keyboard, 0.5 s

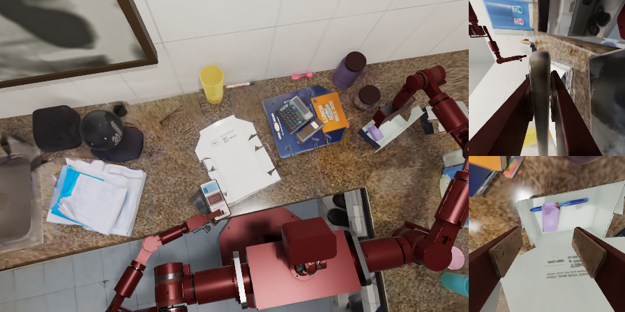R 626 1207 423, 9 99 -14, 86 -1 51, 55. L -71 1257 44, 87 28 41, -26 96 -11, 11. Camera 1345, 0 98 22, 100 0 0

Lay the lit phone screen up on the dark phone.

L> a43 f13 s28 k4 e3 j9 x11
